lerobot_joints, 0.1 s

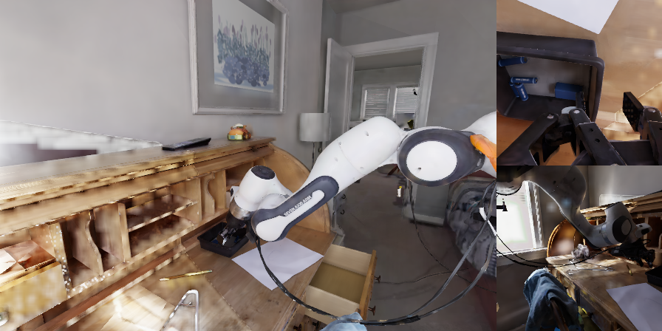R joints 13 55 1 -74 -22 163 11, 845 217 87, 56 3 -83, -32 93 -18, 43. Camera 165 670 537, 75 -63 -21, -64 -77 -1
{"j1.pos": 13.5, "j2.pos": 55.0, "j3.pos": 0.9, "j4.pos": -74.3, "j5.pos": -21.6, "j6.pos": 162.5, "j7.pos": 11.3, "grip.pos": 49}

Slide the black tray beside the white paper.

{"j1.pos": 12.5, "j2.pos": 63.9, "j3.pos": 2.3, "j4.pos": -62.9, "j5.pos": -20.8, "j6.pos": 160.2, "j7.pos": 9.1, "grip.pos": 49}
